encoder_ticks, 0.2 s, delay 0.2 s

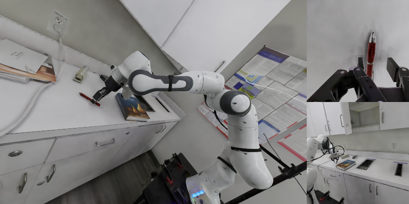R joints 21 47 13 -81 -9 141 -6, 670 417 28, 17 17 -97, -64 77 2, 43. Camera 243 687 356, 46 -84 -29, -59 -53 60
2284,2578,2201,1123,1942,3649,1983,43

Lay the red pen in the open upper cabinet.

2297,2614,2190,1163,1932,3659,1990,43
